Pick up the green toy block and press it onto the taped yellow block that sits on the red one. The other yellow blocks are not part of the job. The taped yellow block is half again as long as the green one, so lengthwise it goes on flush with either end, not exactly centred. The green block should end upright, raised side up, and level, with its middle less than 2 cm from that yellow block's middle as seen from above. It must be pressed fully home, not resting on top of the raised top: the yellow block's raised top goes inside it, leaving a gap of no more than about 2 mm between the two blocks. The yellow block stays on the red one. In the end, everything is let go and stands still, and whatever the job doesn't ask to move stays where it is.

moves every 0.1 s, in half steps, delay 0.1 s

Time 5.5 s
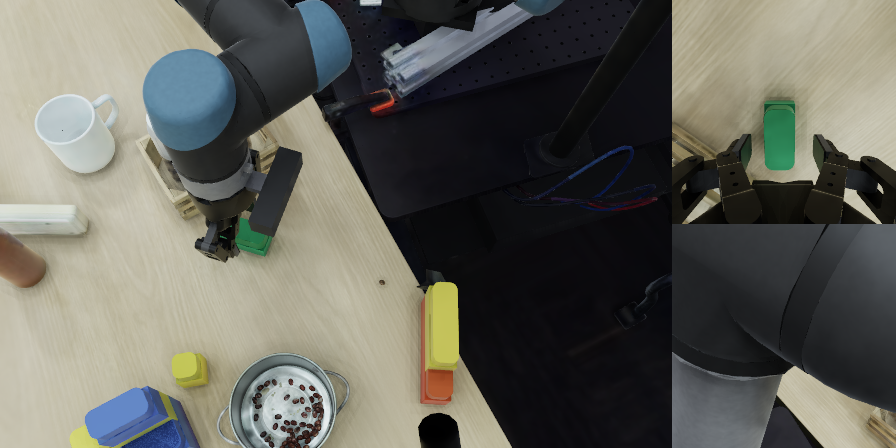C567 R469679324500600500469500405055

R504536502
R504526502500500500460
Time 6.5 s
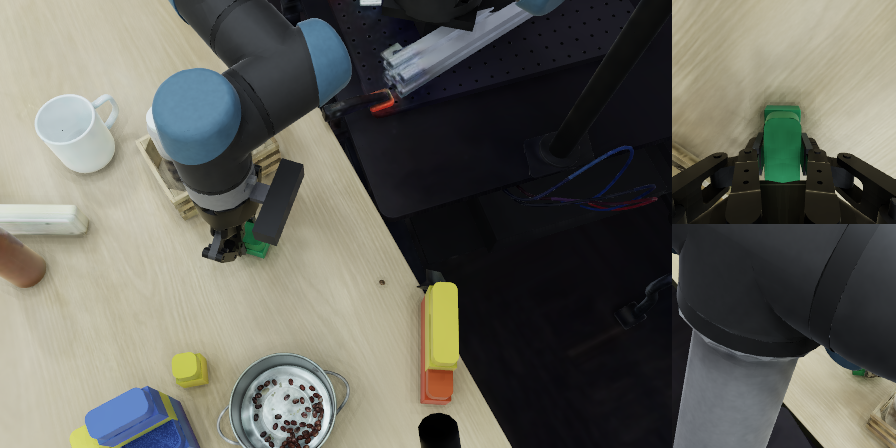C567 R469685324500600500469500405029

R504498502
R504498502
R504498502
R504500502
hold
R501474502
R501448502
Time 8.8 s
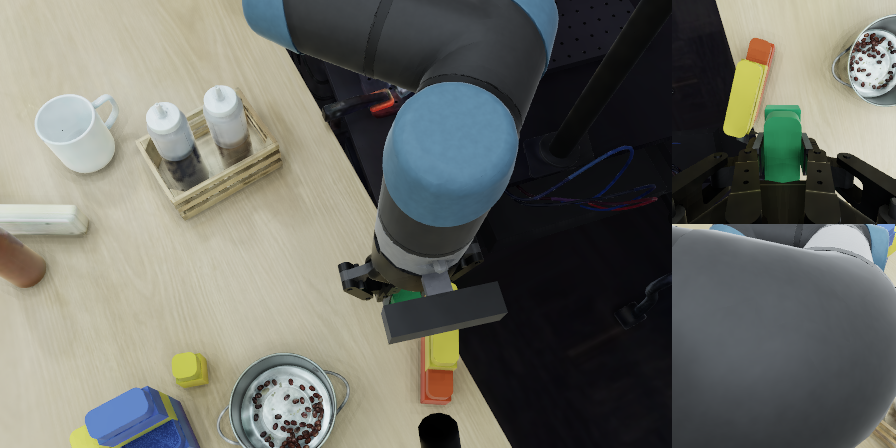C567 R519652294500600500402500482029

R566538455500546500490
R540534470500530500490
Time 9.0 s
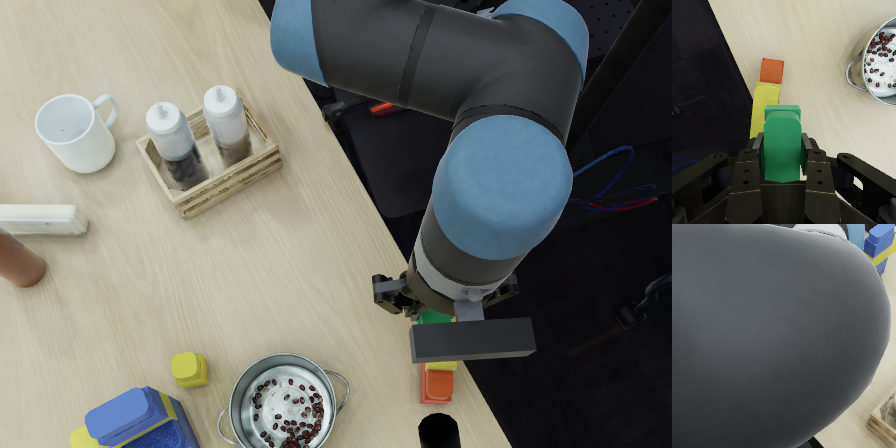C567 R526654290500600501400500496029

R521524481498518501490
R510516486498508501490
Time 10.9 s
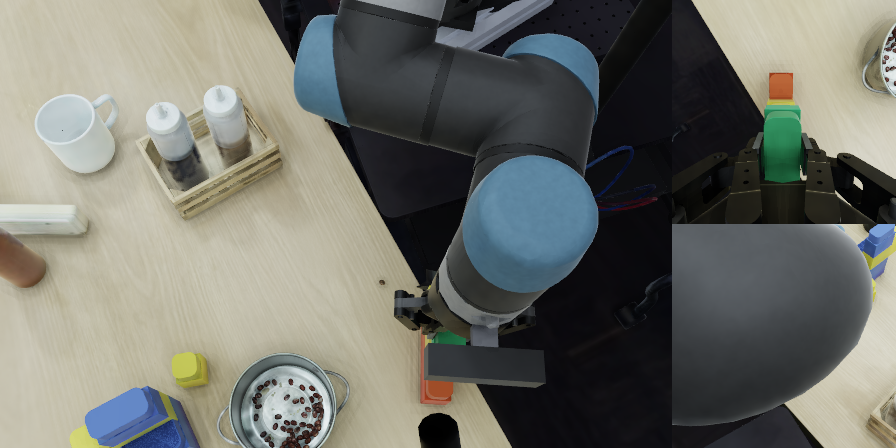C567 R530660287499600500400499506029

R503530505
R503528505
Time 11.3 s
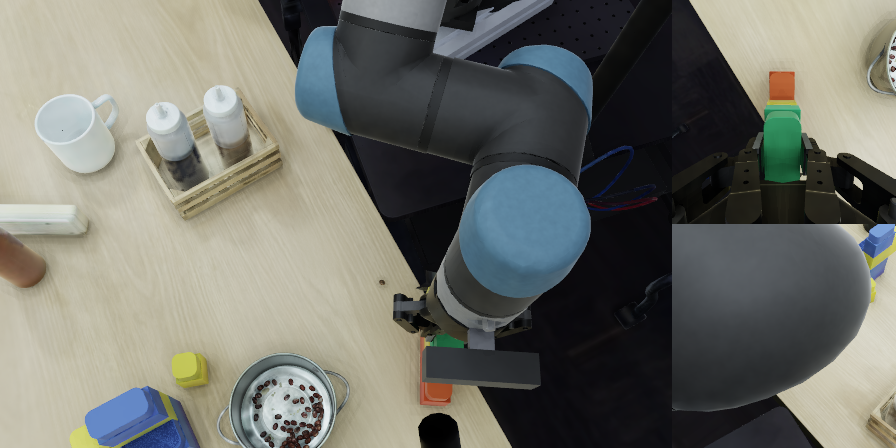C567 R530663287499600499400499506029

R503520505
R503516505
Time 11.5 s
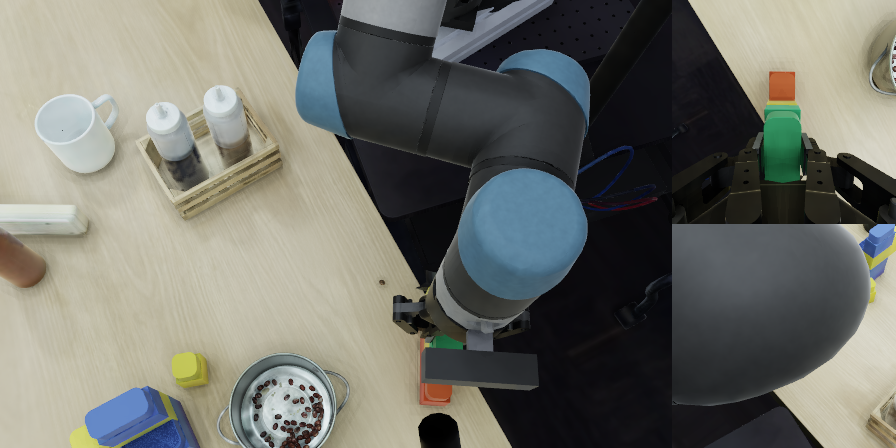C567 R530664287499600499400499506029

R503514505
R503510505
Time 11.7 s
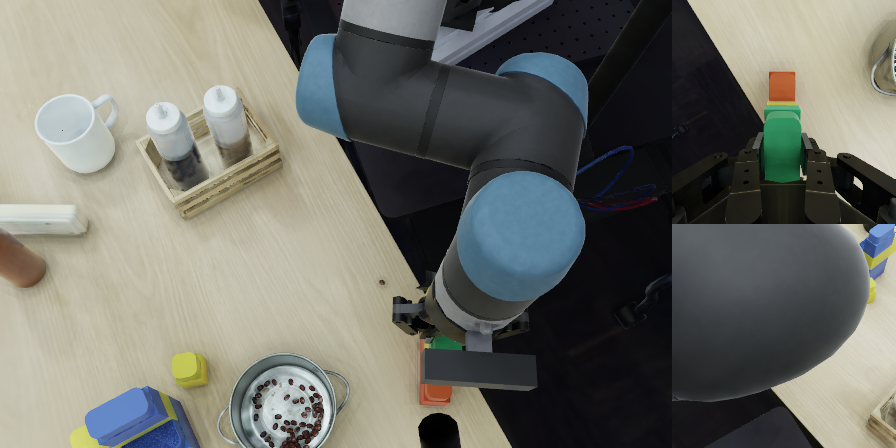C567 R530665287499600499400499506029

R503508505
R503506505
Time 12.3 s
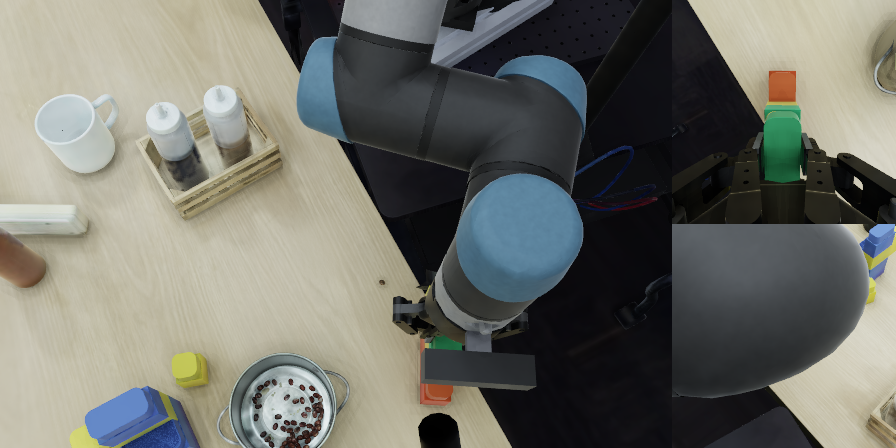C567 R531666287499600500400500506029

hold
R500498500500500500522
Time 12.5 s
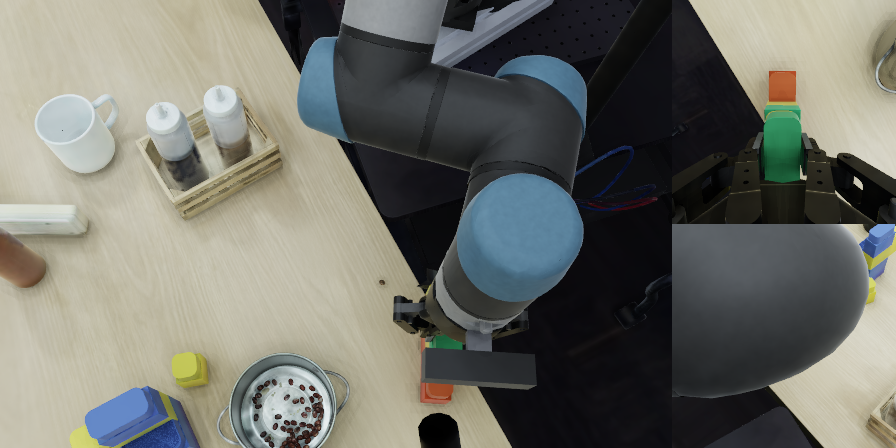C567 R531666287500600500400500506029

R500498500500500500522
R499496498500500500522
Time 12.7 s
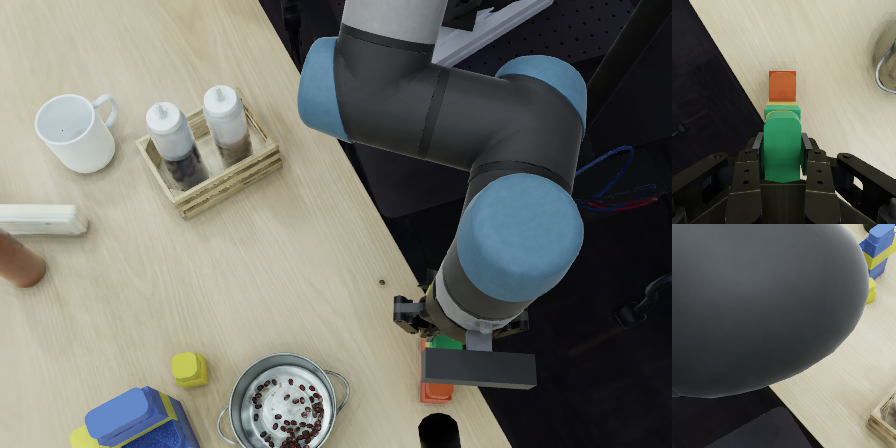C567 R531666287500600500400500506029

R499496498500500500522
R499488498500500500516
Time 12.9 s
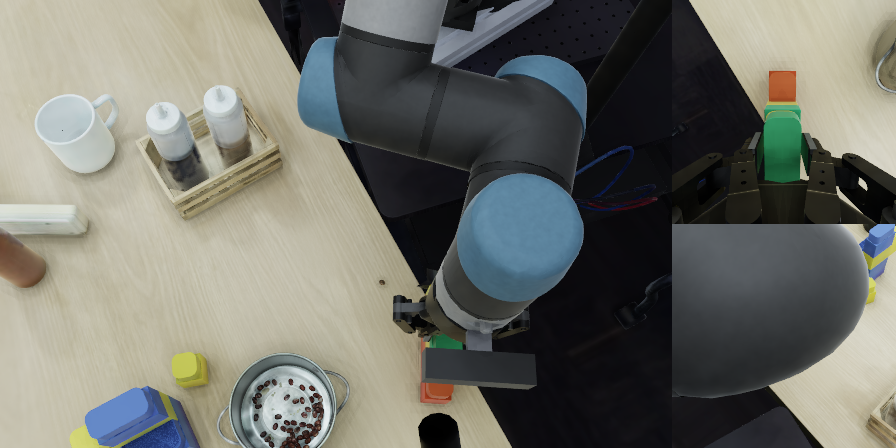C567 R531666287500600500400500506042

R499480498
R499456498
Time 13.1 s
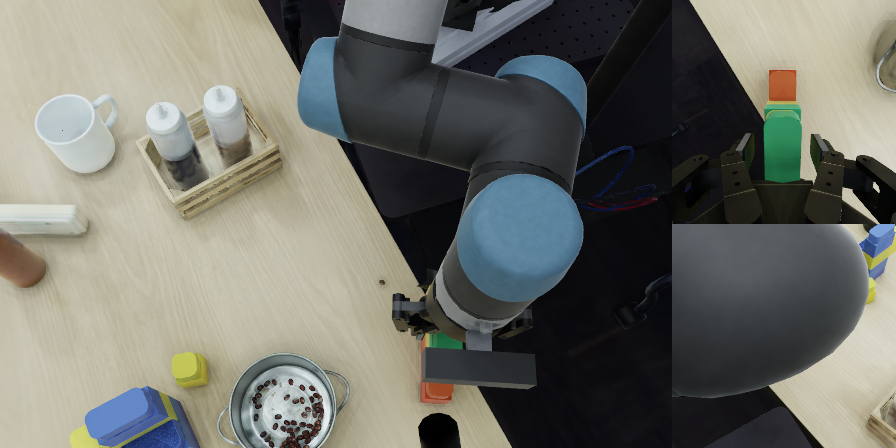C567 R531666288500600500400500506051

R500434496
R500422496
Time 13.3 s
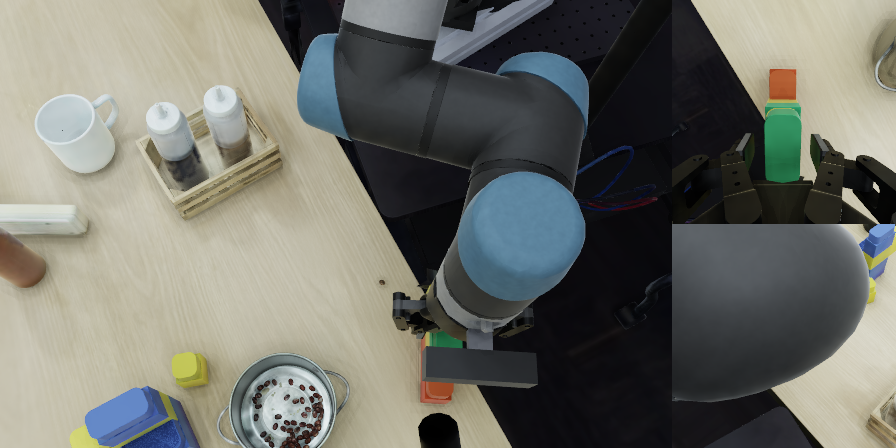C567 R531665288500600501400500506051

R500414496
R498424497
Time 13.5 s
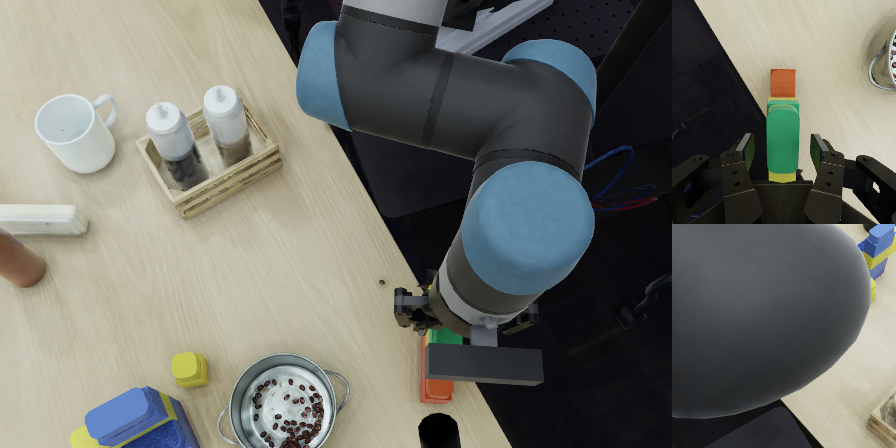C567 R531660288500600501400500506051

R498434497
R498450497
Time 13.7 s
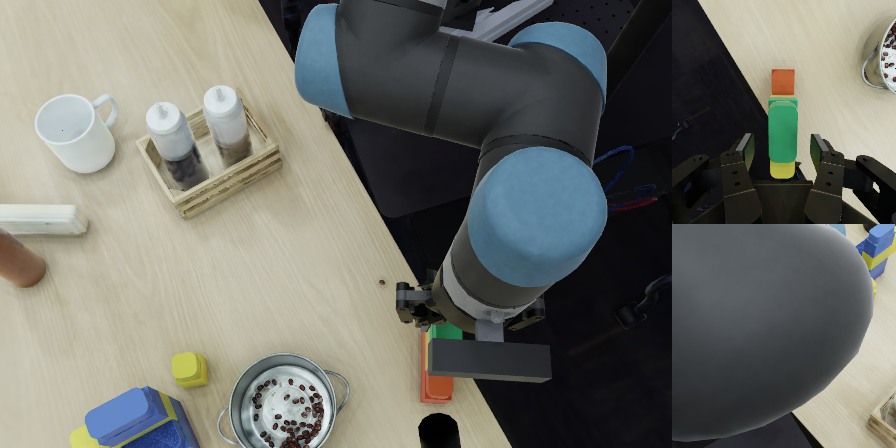C567 R531656288500600501400500506051

R498462497
R498474497
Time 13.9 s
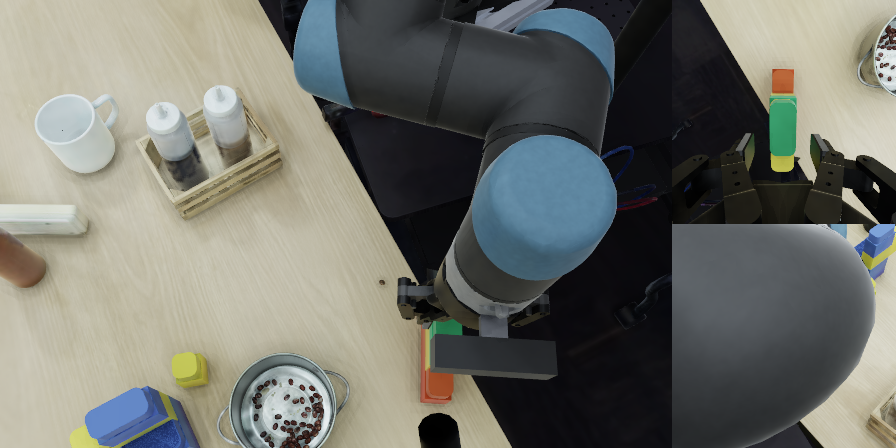C567 R531653288500600501400500506051

R497482495
R497486495
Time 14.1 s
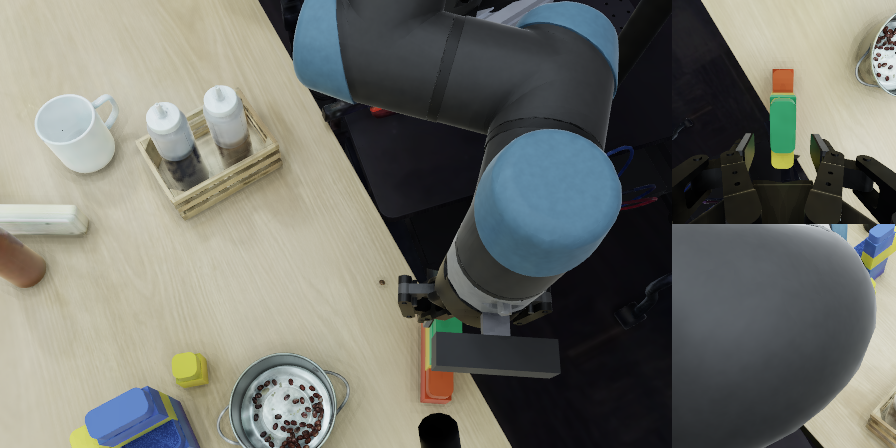C567 R531652288500600501400500506051

R497488495
R498490497
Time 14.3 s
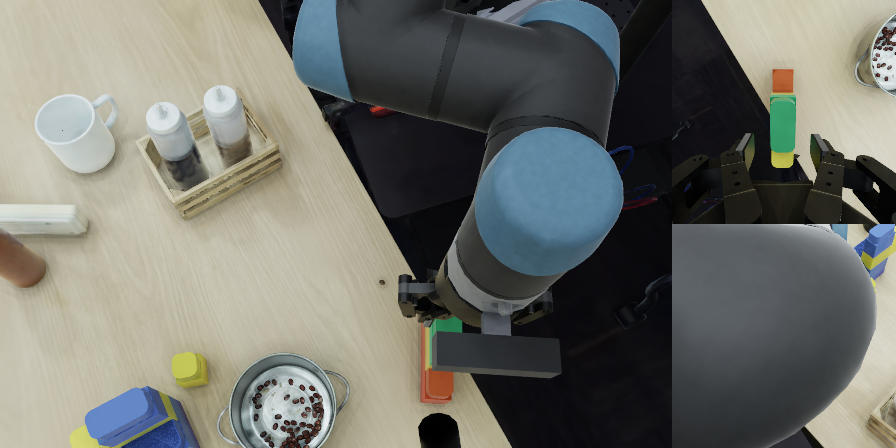C567 R531651288500600501400500506051

R498494497
hold
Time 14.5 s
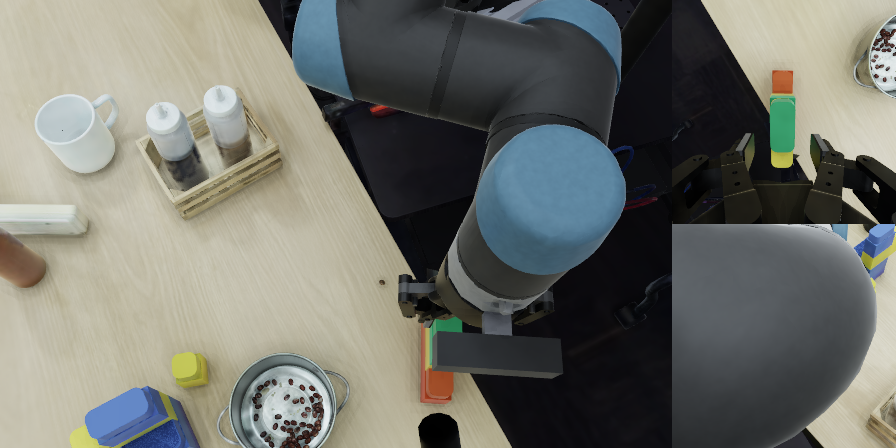C567 R531651287500600500400500506051

hold
hold
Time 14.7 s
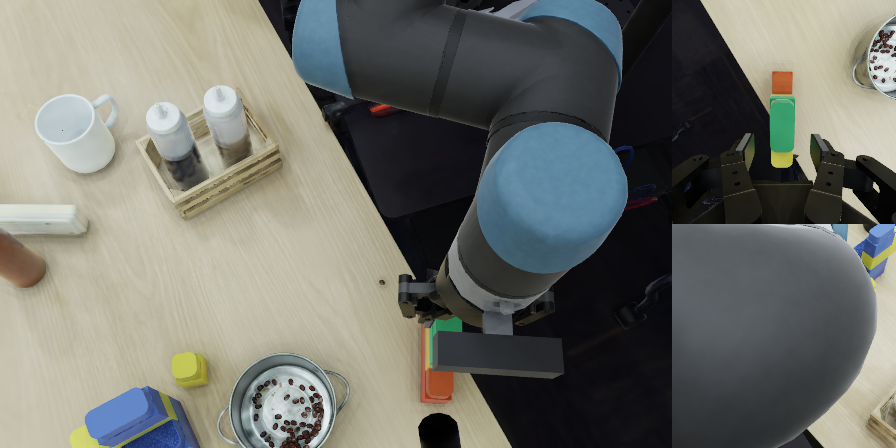C567 R531650287500600500400500506051

hold
hold
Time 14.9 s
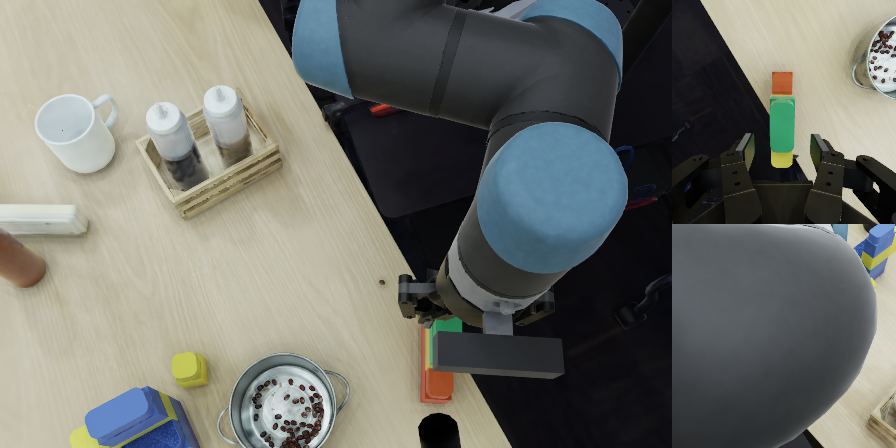C567 R531650287500600500400500506051

hold
hold
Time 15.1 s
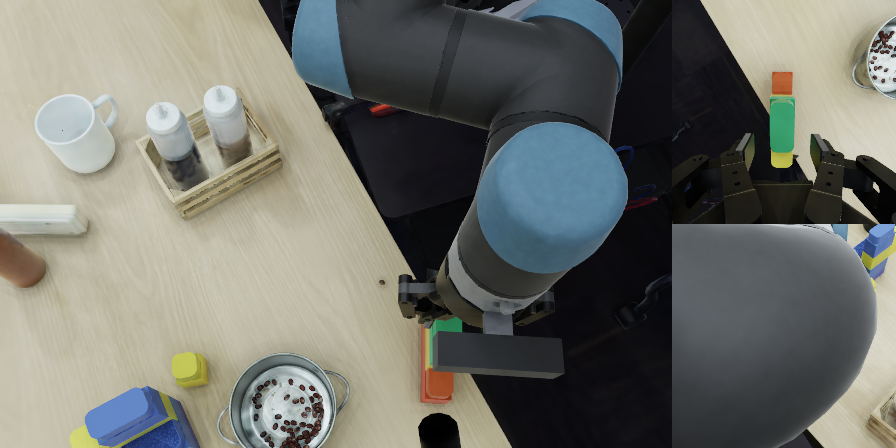C567 R531650287500600500400500506051

hold
hold
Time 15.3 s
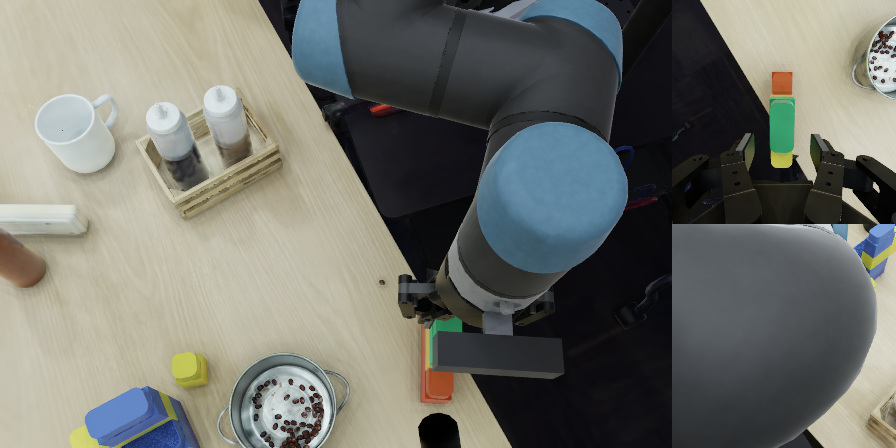C567 R531650287499600500400500506051

hold
hold
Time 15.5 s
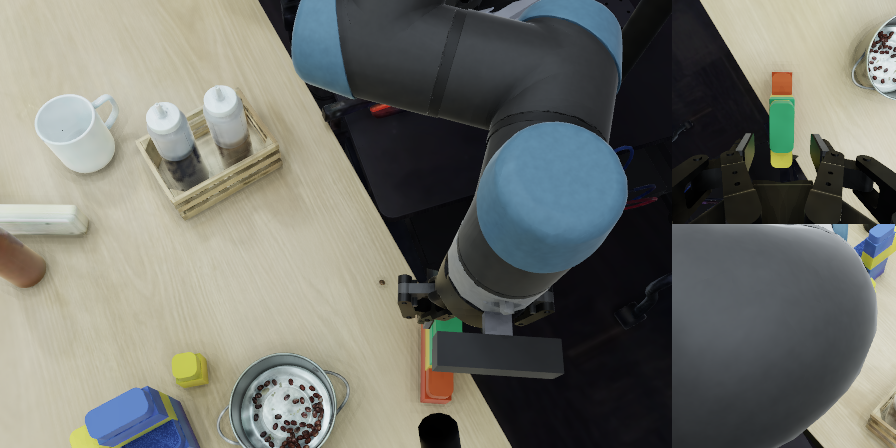C567 R531650287499600500400499506051

hold
hold
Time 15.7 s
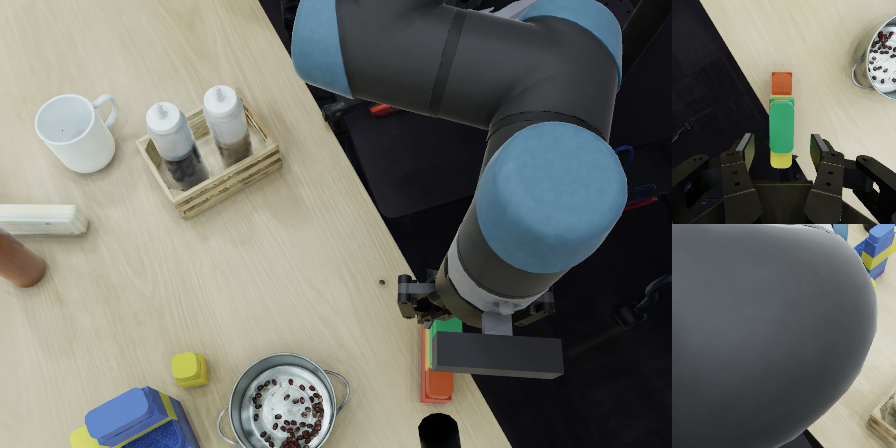C567 R531650287499600500400499506051

hold
hold
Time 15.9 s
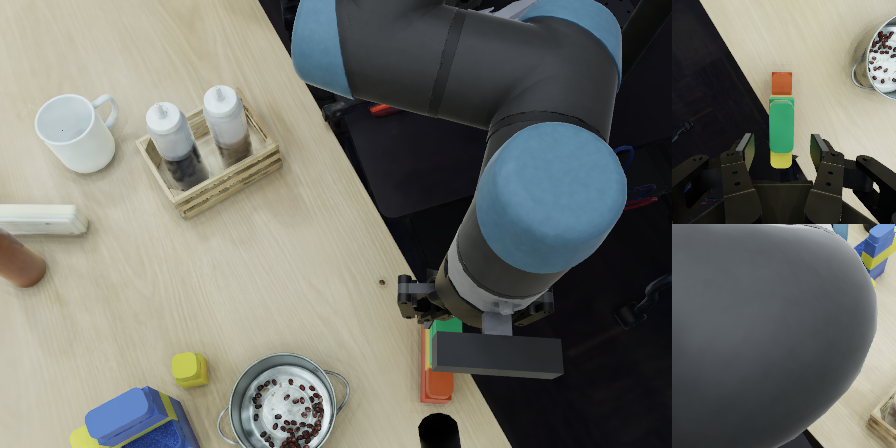C567 R531650287499600500400499506051

done
